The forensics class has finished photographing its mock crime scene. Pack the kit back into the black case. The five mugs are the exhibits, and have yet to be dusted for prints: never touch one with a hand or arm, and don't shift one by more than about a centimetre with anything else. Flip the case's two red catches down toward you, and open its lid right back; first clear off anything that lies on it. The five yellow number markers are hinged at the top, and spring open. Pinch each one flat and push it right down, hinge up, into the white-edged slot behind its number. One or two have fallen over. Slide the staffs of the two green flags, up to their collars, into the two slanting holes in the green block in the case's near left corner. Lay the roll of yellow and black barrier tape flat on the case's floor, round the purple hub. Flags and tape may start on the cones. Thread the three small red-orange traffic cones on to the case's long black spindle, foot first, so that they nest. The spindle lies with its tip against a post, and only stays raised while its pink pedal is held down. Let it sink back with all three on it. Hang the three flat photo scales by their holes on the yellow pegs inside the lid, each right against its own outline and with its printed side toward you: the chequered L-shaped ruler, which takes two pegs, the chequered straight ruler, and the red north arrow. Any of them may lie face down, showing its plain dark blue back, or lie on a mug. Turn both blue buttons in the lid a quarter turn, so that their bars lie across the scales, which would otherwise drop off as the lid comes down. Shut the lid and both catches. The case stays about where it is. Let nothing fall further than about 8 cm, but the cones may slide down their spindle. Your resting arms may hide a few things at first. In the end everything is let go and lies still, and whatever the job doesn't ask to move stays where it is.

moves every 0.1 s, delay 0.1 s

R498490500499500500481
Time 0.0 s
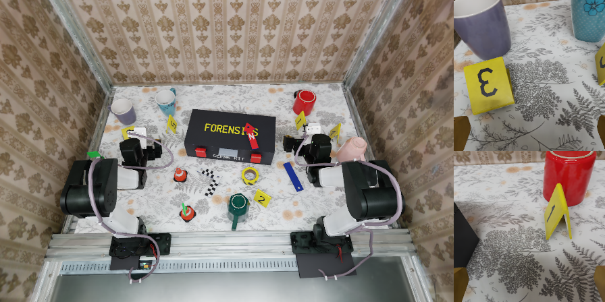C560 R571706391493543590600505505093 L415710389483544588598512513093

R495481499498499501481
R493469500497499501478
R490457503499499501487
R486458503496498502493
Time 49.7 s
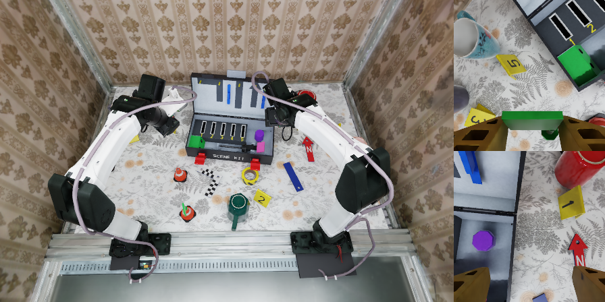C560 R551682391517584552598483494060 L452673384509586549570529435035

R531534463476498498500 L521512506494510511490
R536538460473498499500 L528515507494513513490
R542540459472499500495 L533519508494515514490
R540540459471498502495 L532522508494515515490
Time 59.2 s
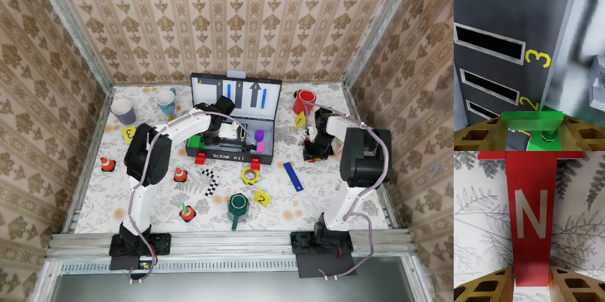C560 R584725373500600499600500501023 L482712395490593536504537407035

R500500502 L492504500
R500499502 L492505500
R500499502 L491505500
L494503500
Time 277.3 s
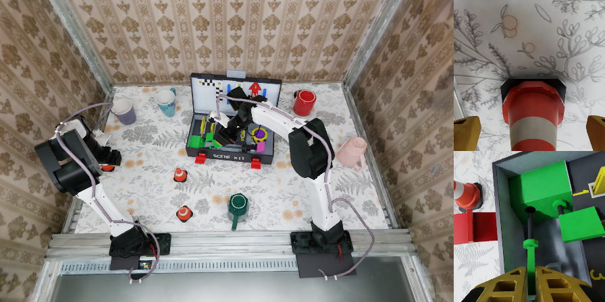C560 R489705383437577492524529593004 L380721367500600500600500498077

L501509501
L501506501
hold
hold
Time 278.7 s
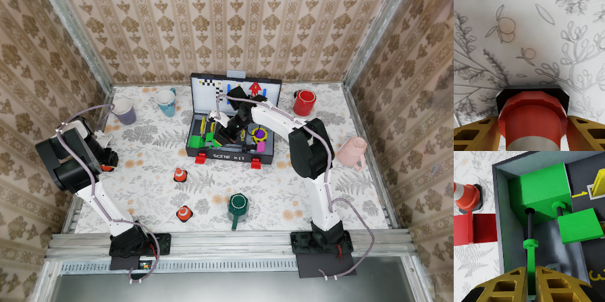C560 R488704384437577492524529593004 L380723367500600499600500497045

R497502500
R496502500
R496501500
R498501501
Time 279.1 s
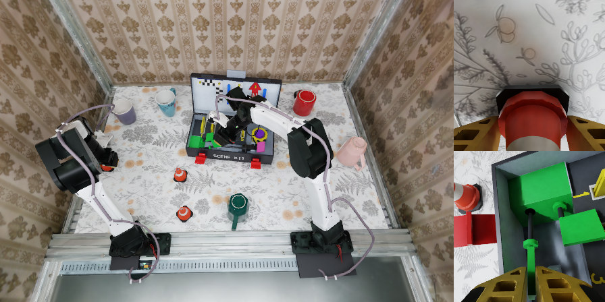C560 R487705383437577491524530592004 L380723367500600499600500497045

R499500502
R499500502
R498501502
R496502502
R491504502
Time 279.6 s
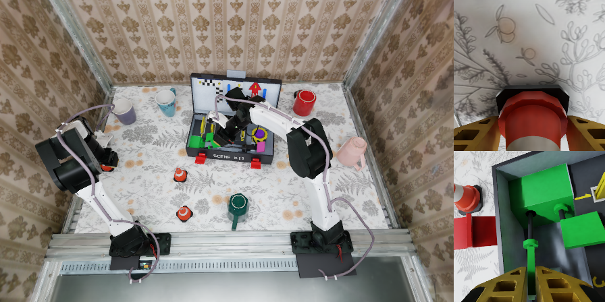C560 R487705384437577491524530592004 L380723367500600499600500497045

R487505502
R484506502
R484505502
R489503502
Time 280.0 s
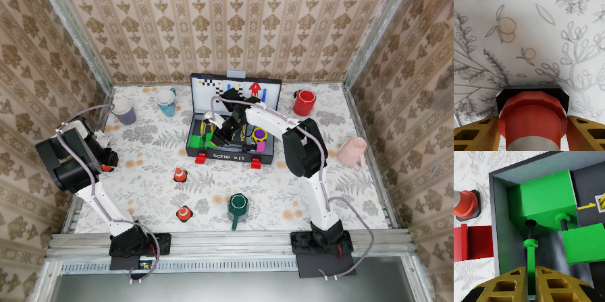C560 R483707384437577491524530592004 L380723367500600499600500497045

R490502502
R491502502
R490502502
R491502502
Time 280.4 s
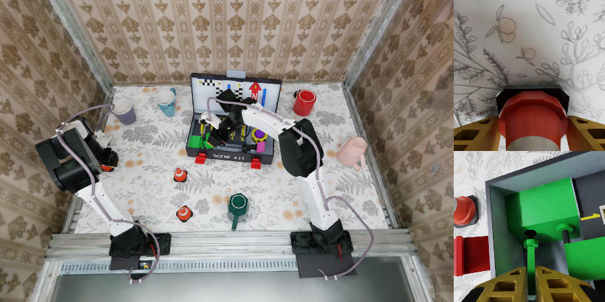C560 R480709384437577491524531592004 L380723367500600499600500497045

R490502502
R490502502
R492501501
R495499501
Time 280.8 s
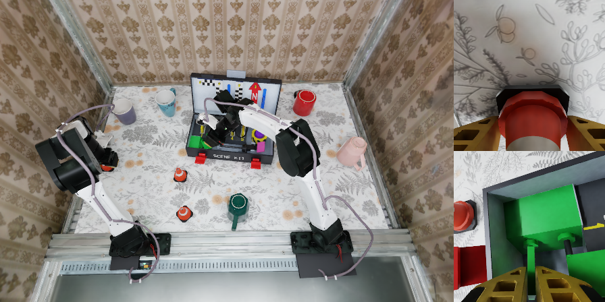C560 R478709385437577491524531592004 L380723367500600499600500497045

R495499501
R495499501
R495499501
R495500501
R496499501
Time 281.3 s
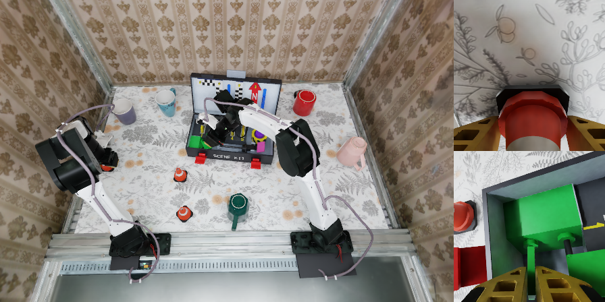C560 R478709385438578491525531592004 L380723367500600499600500497045

R496499501
R496500501
R496500501
R496500501
R496500501
R496500501
R498500501500499500496 L500488500
R500500500 L500477500
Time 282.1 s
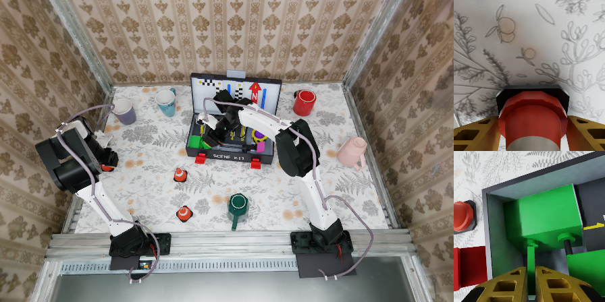C560 R478709385438578491525531592004 L380723367501600499600499497045

R500500500500500500514 L501467500
R500500500500500501506 L501460502
L509461502503501500490
R506502499 L517464503505501499490
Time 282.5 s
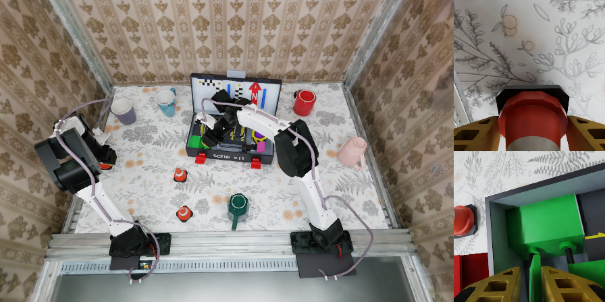C560 R475709384437577492523529593010 L380716367502600497600498497045

R516496501497502498500 L531469504507502497490
R523490501497502498500 L541473508508502494490
R525487500496501498500 L542479507508501493490
R529480499496502498500 L546483504507500491490
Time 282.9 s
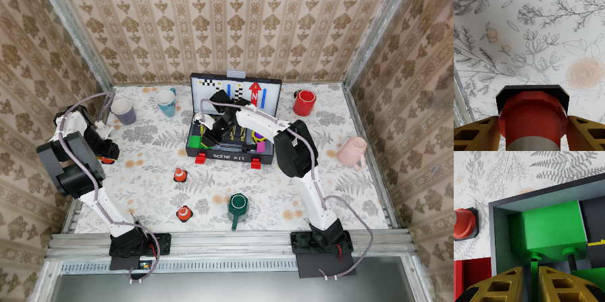C560 R475708385437577492523528593010 L388709370503600503600498491045

R534473498496502498500 L548486503506499489490
R535465497497502498500 L551484504506499488490
R530464495 L540485504506499490490
R530463493497504498500 L540485503506499490490
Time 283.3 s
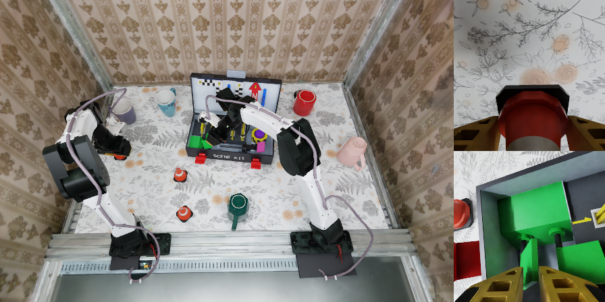C560 R482707387438578492526530592010 L401706372510599506599491487045

R531465492496507497500 L542485503505499489490
R535469492494511495500 L549483504505500488490
R533475492494510494500 L541485503505500490490
R536483490493513492500 L541484502505499489490
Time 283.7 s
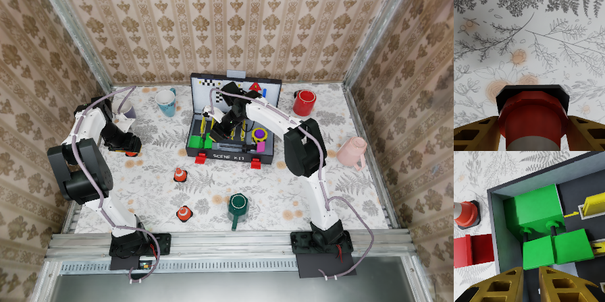C560 R485700387437578495530530590010 L413703374517598509597484483045

R538491488491515490500 L542483503504499488490
R541493487490518489500 L549482504504500487490
R537491490492515491500 L541484503503500489490
R537490491492516491500 L540481504504500488490
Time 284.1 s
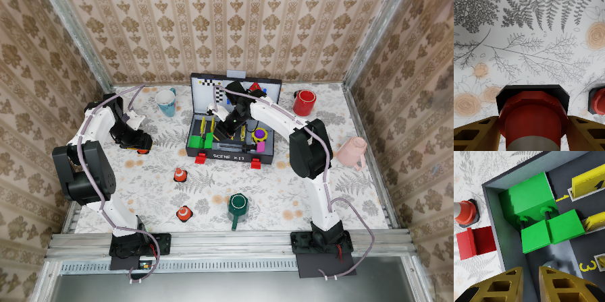C560 R489699386441581498542533585010 L424701375525596509595477480045

R538490490492517491500 L541478506504499488490
R541492489491518490500 L547475509505500486490
R537492489492515491500 L540475509506500488490
R537491490493516491500 L541474510505500487490
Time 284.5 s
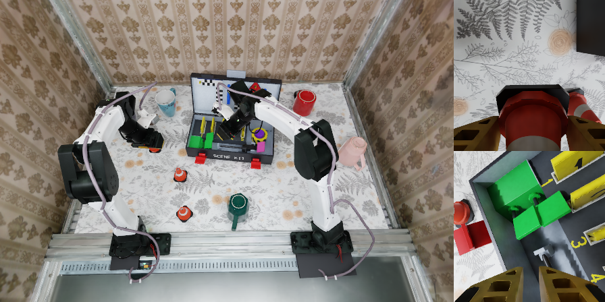C560 R494698387445583501553534577010 L435699375533594508593470478045

R539492488492517491500 L542474510504500487490
R542493487492519490500 L548472512504501486490
R538492489493516491500 L541477509504501487490
R538492489493517491500 L541480508501501487490
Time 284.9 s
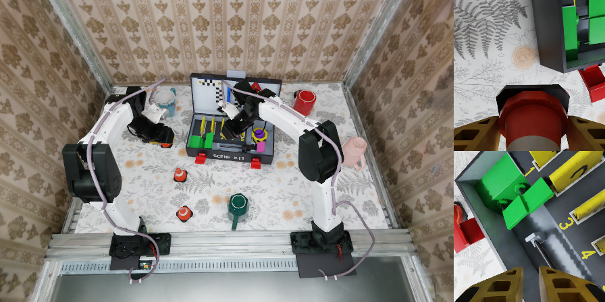C560 R499698386449586505564534569010 L447694377540591509589463473045

R538493488493518491500 L542482509500501486490
R542494486492519491500 L548480512500502485490
R538493487493516492500 L541486509499502487490
R539493488494517492495 L541487509497502487490
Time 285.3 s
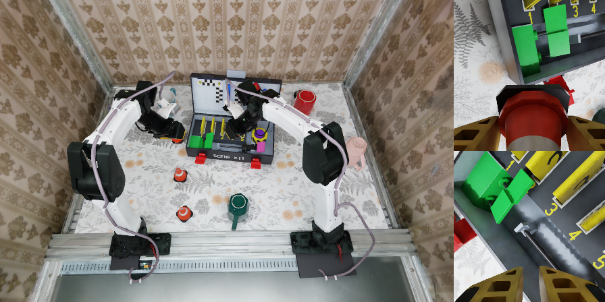C560 R503697386453588508574534558010 L458689379548587507585456470045

R539494487494518491495 L543486509496502487490
R542494485493520490500 L550483511496504485490
R537493487494516492505 L542486506497503487490
R540493487494518492496 L541486505496503487490
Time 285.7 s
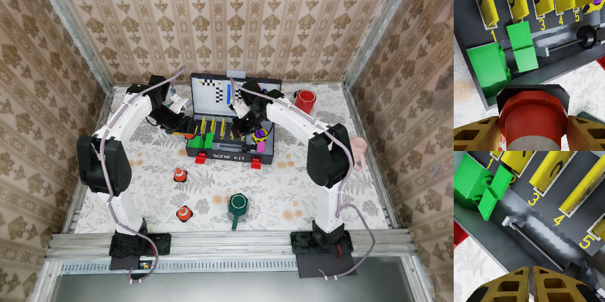C560 R507696386457590512582533547001 L469686382555583503579449467045

R542495486494519491500 L542485506495503487490
R544496485493521490500 L547483509495504486490
R547494485493524490500 L550485507494505486490
R551494484493527489500 L548487504492505486490
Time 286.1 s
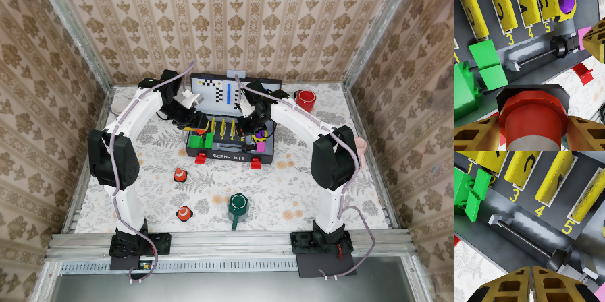C560 R513696386462591516589531533000 L480683384561579498574442465045

R555495483493530489500 L539493503493503488490
R556495483493531489500 L532500501494502490490
R553501483494530490500 L522505499495501492490
R550506483494527490500 L518505502497500493490
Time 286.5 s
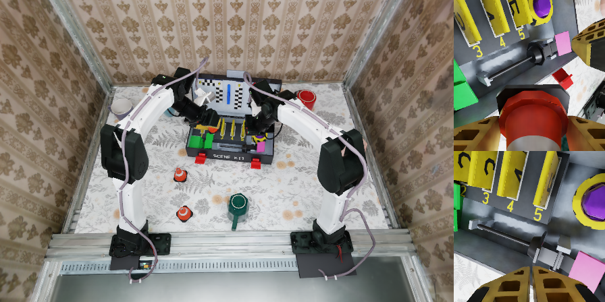C560 R522695386471593521596528509000 L489683384565575492569437466045

R541506483495520491500 L514504503498500494490
R533507487497514493500 L512504504499500494490
R527507489498510494500 L512504504499500494490
R525507490499508495500 L512503504500500494490
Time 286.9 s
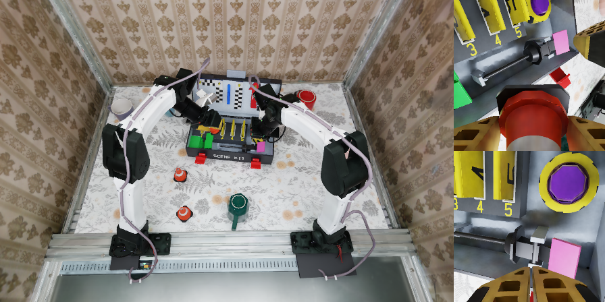C560 R527699383478595520597524495000 L489683384565575491569436467045

R523505493501507495500 L511503504499500494490
R522504494501506496500 L511504503499500494490
R521504494501505496500 L509503503499500495490
R521504494501505496500 L507503502500500496490
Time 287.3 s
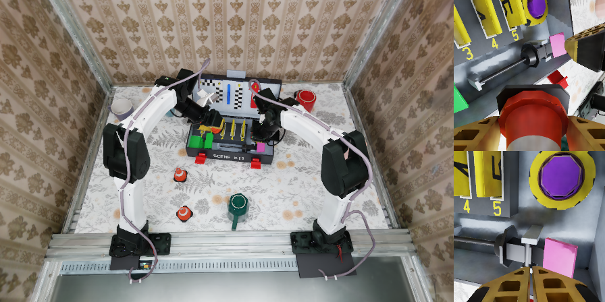C560 R527702383479596520597523493000 L491684384568573491567433468045

R521504494501504496500 L504500502
R521501494501504496500 L502499501
R521499494500504496500 L500498501
R521497494500504496500
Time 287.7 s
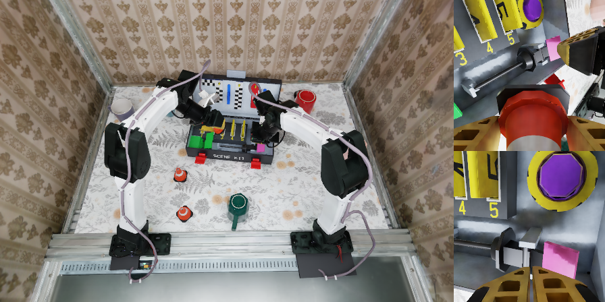C560 R527704383478595521597524493000 L492685385570571491565432467045

R521497493500504495500
R520497493500504495500
R520497493500504495500
R518497493500504496500
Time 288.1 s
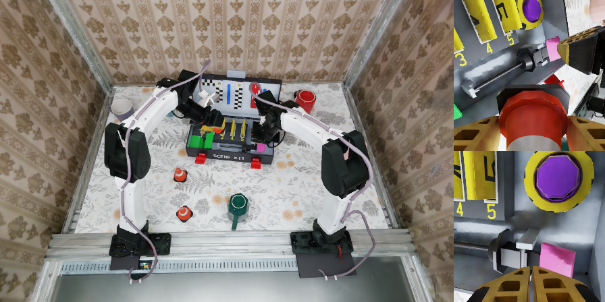C560 R529704383480596521597522492000 L492685385570571491565432467045

R513496494500503497500
R507498494
R503501495
R502504494497500499500
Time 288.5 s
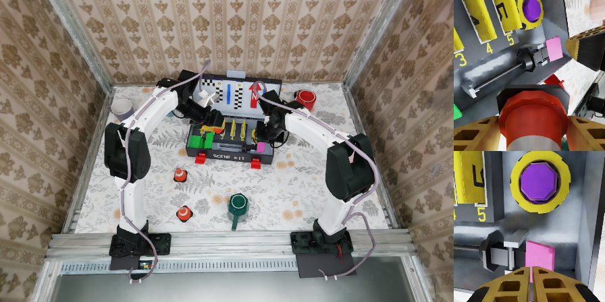C560 R532702383482595524597521490000 L492685385570571491565432467045

R501504495497499499500
R501503496
R500502498
hold
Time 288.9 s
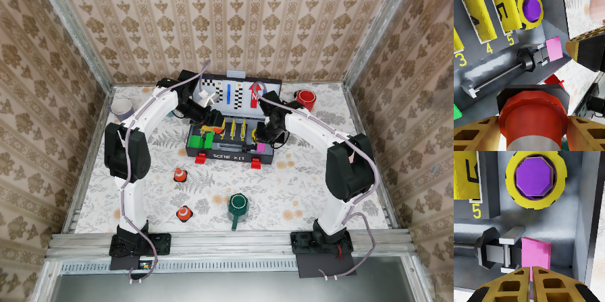C560 R533703382483596523597520489000 L492685385570571491565432467045

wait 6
R499508500
R500515500499500501500
R501521499
R500522502
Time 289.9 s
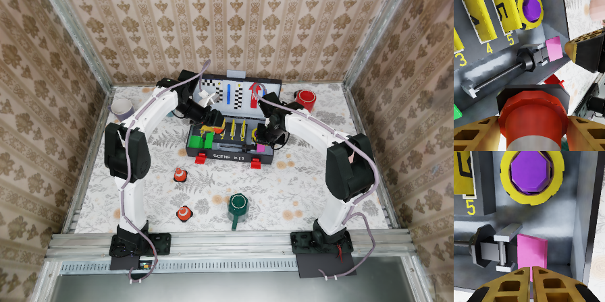C560 R534705380485597520598518489000 L492685385570571491565432467045

R498520506
R497520508
R496520509
R495520508
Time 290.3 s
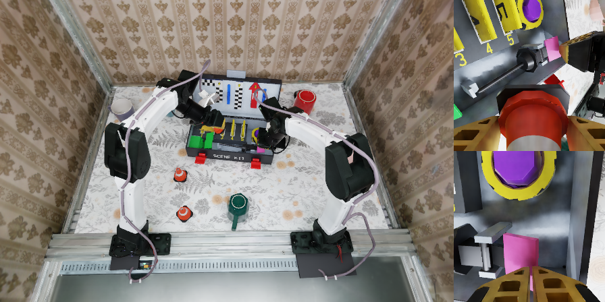C560 R535710379485597520598518488000 L492685385570571491565432467045

R494517508
R494516507
R494515507
R494516506
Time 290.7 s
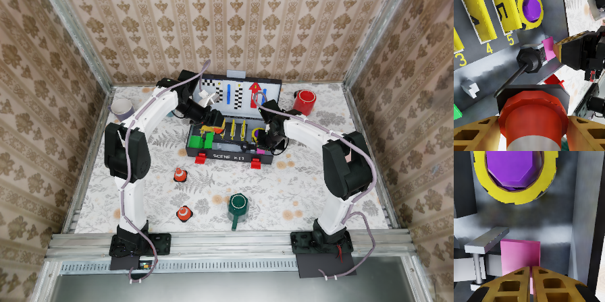C560 R534712380485597520598518488000 L492685385570571491565432467045

R494516505
R493515505
R494513505
R494511504
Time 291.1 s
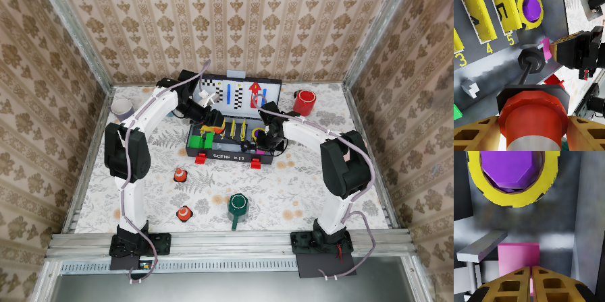C560 R534715380484597520598518488000 L492685385570571491565432467045

R495509504
R495509504
R495508504
R495508504
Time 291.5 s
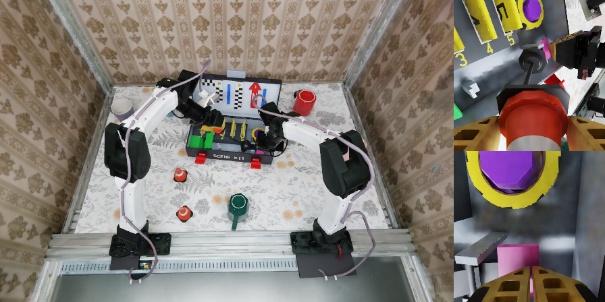C560 R534715381484597521598519488000 L492685385570571491565432467045

R495507503
R497505502
R497504502
R498504502
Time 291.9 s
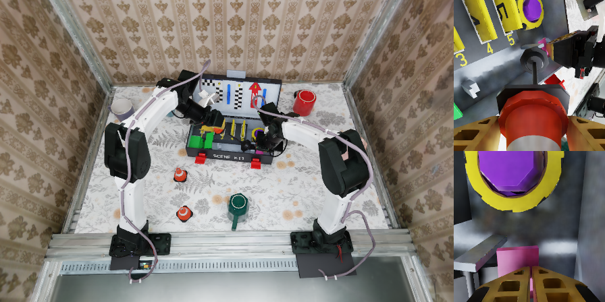C560 R534716381484596521598519488000 L492685385569571491566432467046

R498504502
R498504502
R498504502
R497504502
R498504502
R498504502
R498504502
R497504502 L504503498
R497504502 L508506497
R498504502 L512510495
R498504502 L515514494
R498504502 L518518495
R498504502 L519519497
R498504502 L521520499
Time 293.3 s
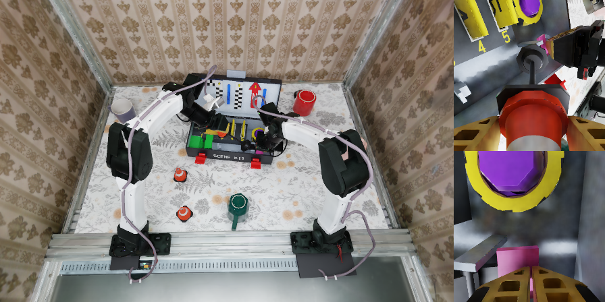C560 R534716381484596521598519488000 L497689382569572490565432466046

R498504502 L522523500
R497504502 L523525500
R497504502 L521526501
R498504502 L517524502
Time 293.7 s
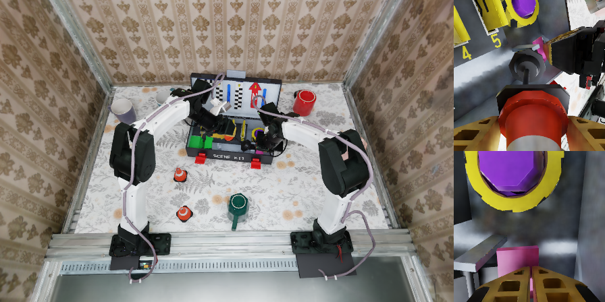C560 R534716381484596521598519488000 L503692381569571491565432465046

R498504502 L514525503
R498504502 L514525502
R498504502 L515527500497500500490
R498504502 L516527498496500500490
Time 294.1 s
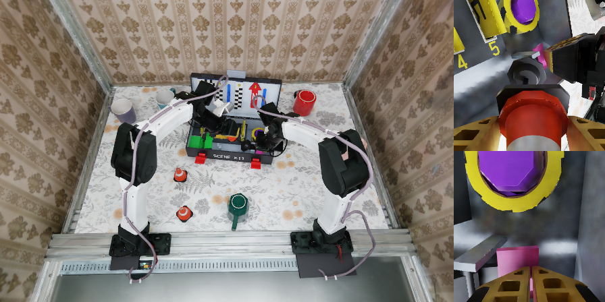C560 R534716381484596521598519488000 L505694382569572493566434465046

R498504502 L515526497496500500490
R497504502 L515524497496500499490
R497504502 L515523496497500499490
R498504502 L516523496497501498490
